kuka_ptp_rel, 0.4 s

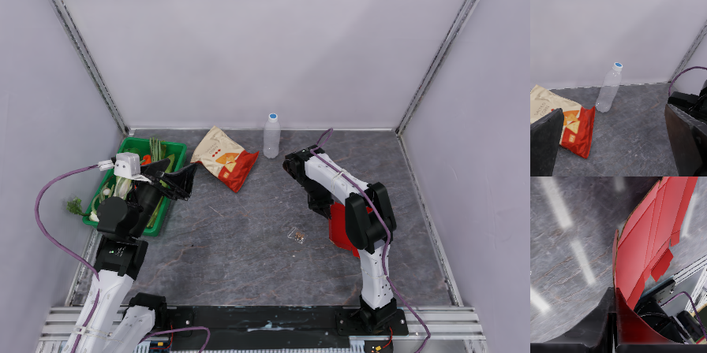R joints 28 121 100 -87 26 38, 298 -203 100, -3 -52 -86, -9 -85 52, 1. L joints -8 41 42 12 12 -22, 287 211 377, 91 -36 22, -42 -84 34, 85. Camera -160 16 981, 56 -2 -83, 0 -100 2

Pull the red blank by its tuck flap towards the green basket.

R: PTP_REL {A1 -6.57, A2 -3.41, A3 5.37, A4 -1.05, A5 -10.70, A6 2.52}
R: GRIP(0.0)
